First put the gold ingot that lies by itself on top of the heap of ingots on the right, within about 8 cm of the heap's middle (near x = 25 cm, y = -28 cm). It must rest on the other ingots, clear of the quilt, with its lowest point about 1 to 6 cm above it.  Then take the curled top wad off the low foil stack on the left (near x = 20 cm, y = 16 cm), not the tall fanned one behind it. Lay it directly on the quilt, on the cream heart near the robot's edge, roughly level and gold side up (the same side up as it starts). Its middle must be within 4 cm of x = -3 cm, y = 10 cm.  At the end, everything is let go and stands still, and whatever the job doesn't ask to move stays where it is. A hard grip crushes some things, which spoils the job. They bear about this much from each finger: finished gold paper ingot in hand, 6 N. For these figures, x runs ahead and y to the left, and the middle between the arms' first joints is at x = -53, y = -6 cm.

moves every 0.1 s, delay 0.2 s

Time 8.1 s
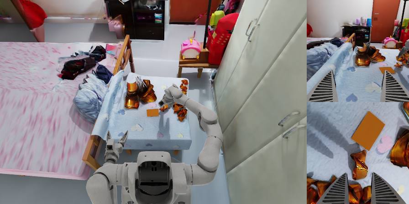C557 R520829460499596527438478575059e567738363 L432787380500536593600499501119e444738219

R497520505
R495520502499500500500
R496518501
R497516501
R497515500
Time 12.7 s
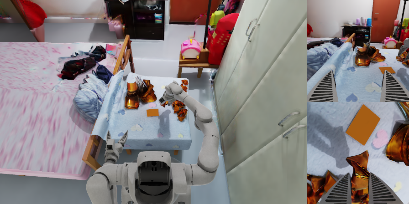C557 R521828466500596527438479576044e561736365 L432787380500536593600499501119e444738219

R520498516506514502500
R525499518507516502500
R526499518507516501500
R526499519508516502500
R525499519508516502500
R527501518507516502500
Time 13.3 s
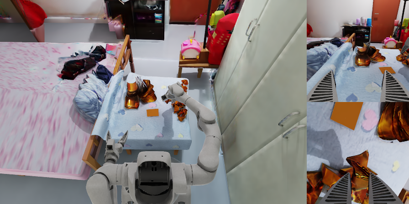C557 R531826474505593536459468586044e565738363 L432787380500536593600499501119e444738219

R524501518507515502500
R516502511504510501500
R511505508503507500500
R511506509504507500500
R511507508503506500500
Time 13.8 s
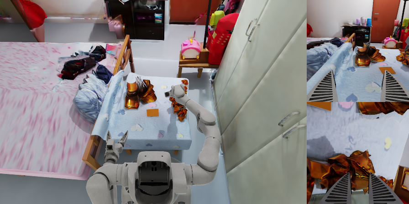C557 R543825481511589544481458589044e565741362 L432787380500536593600499501119e444738219

R509507507502505500500
R505504504502503500500
R501506501
R501507501
R501508501
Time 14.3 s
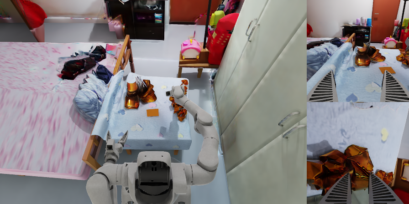C557 R547827484515587547489454588044e561743362 L432787380500536593600499501119e444738219

R500507501
R499507500
R499508500
R499507500
R499504500
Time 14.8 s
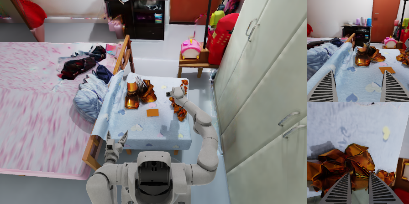C557 R548830485516587547489454588044e560744361 L432787380500536593600499501119e444738219

R498502500
R498501500
R499501500
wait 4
R499500500500500500516
R499500500500500500516
R500500500500500500509
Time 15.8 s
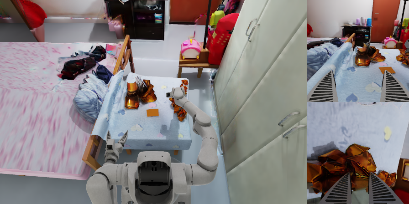C557 R548831485516587547489454588047e559744361 L432787380500536593600499501119e444738219

hold
hold
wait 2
R500490494
R499479488
R503470484
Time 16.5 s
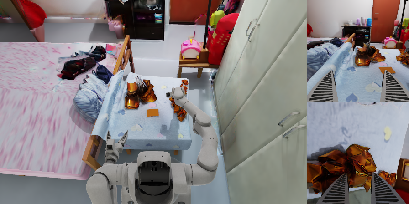C557 R547831484515587547489454588059e560744361 L432787380500536593600499501119e444738219

R504465484500501498500
R504477491
R504491499
R504499500
R503499499
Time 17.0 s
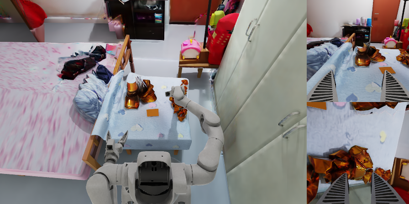C557 R546819478515587547489454588059e570741360 L432787380500536593600499501119e444738219

R503499499
R503500500
hold
hold
hold
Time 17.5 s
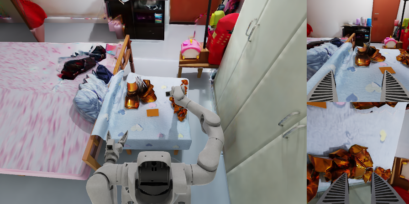C557 R546819478516587547489454588059e571741360 L432787380500536593600499501119e444738219

hold
R490500498500506506474
R480500497499511512474
R475502496499513515490
R475504495499513516500
R475505494499512516500
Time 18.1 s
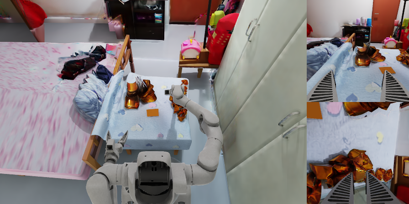C557 R542818478511588545503454589031e568742361 L432787380500536593600499501119e444738219

R476505494499512515500
R476505494498513515500
R474505494498513515500
R475506494499513515500
R474507493498512515500
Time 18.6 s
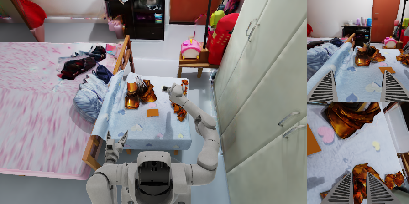C557 R530818476496590544535460585032e561746360 L432787380500536593600499501119e444738219

R474507492498512515500
R474506493498513515500
R473508492498512516500
R472508492498512516500
R473509491498512515500
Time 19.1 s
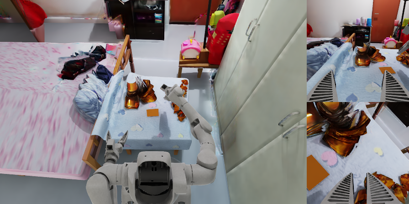C557 R518819475482587546563474573032e553751357 L432787380500536593600499501119e444738219

R471508490498512515500
R471508491498512516500
R471508491498512516500
R471509491498512516500
R469508490498512516500
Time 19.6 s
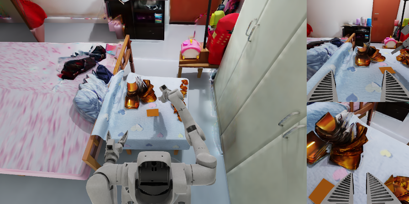C557 R506820474470581551583495556032e543759351 L432787380500536593600499501119e444738219

R469507491498512516500
R469506492499512516500
R470506493499512516500
R470506493499512516500
R471505494499512516500
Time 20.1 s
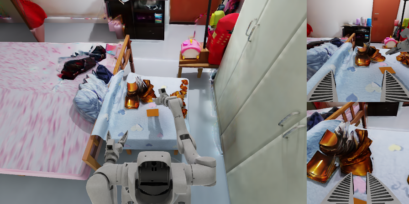C557 R493823471462572558591520536032e529763341 L432787380500536593600499501119e444738219

R471505494499512516500
R467506493499510513500
R465507493499507510500e488503485
R474506495499505507500e498505491
R487509497499503501500
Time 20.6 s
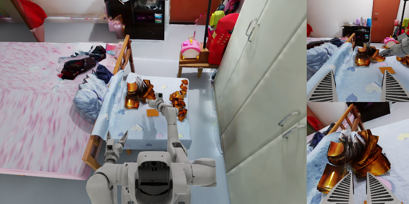C557 R478824469456562565588543518032e516764332 L432787380500536593600499501119e444738219

R486507497
R484504497
R488504498e506505499
R491504498e510507500
R500506501
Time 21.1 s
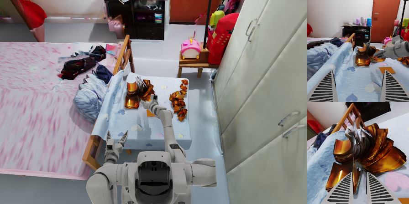C557 R467826468456561566587547515032e514764329 L432787380500536593600499501119e444738219

R499503501
R496501500
R495500500e510505502
R495501500e512506503
R504504503
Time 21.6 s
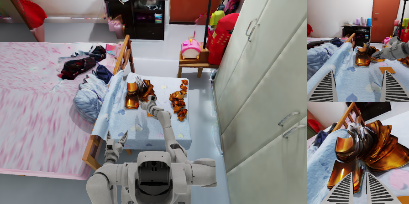C557 R463828467456561566587547515032e516766329 L432787380500536593600499501119e444738219

R502502502
hold
hold
hold
R496505508
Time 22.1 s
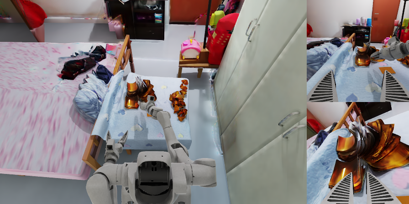C557 R463828467457561566588546515032e518767330 L432787380500536593600499501119e444738219

R492509514500499500500
R492506513
R495504512e508494515
R495505510e509495514
R504507512
R502504509
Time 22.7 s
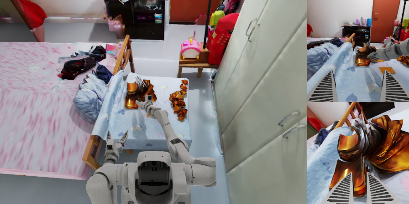C557 R458832471455561565587547516032e519763336 L432787380500536593600499501119e444738219

R498501505
R497501504
R497502504e505497507
R497502504e506497508
R505504508
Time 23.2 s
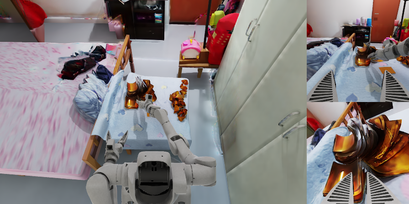C557 R457834474456561565587546516032e519760340 L432787380500536593600499501119e444738219

R503502506
R499500503500499501483
R498499501500499501483
R500499501500500500492
hold
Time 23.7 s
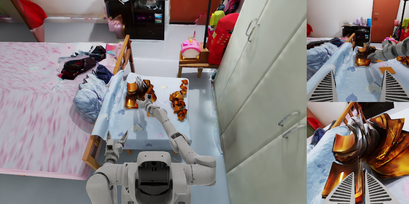C557 R457836476455561565587546516019e521759342 L432787380500536593600499501119e444738219

hold
hold
R500500500500500500491
R500500500500500500491
hold
hold
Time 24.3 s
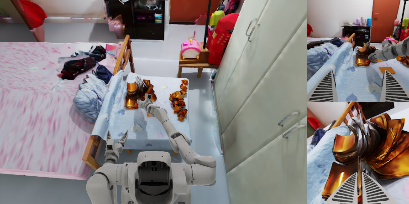C557 R457835476455561565587546516007e521759342 L432787380500536593600499501119e444738219

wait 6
R501491496
R501483491
R501479485
R502478482
R501488488
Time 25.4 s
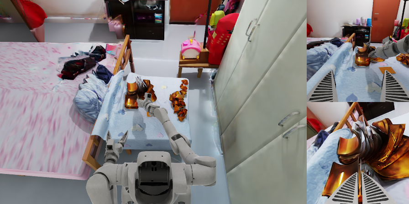C557 R457829474456561566587546517006e522761340 L432787380500536593600499501119e444738219

R501500494e506506497
R502504498e506503500
R504501501
R502500501
hold
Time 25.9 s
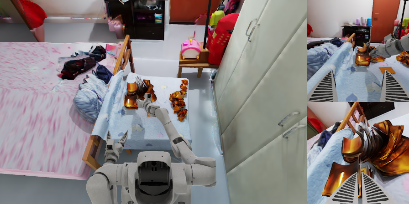C557 R457825470455561565587546516006e524766336 L432787380500536593600499501119e444738219

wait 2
R504500486
R507500471
R505504475
R505506473
R507504467
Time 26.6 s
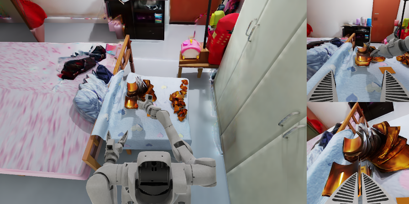C557 R459824465456561566587546516006e525770330 L432787380500536593600499501119e444738219

R508505462e514521467
R508506460e515519467
R510507461
R508507460
R504506474
